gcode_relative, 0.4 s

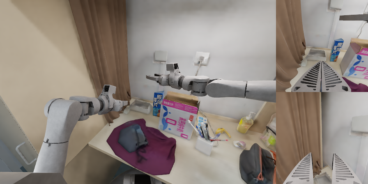R 497 -71 389, 82 55 -16, 55 -83 -3, 67. L 358 101 261, 79 -41 -45, -40 -91 12, 0. Base. Camera -241 24 647, 89 0 -46, 0 -100 0

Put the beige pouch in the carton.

T1 G91 G1 X-2.3 Y-8.5 Z13.0 A3.9 B-5.9 C-4.6 S72.4
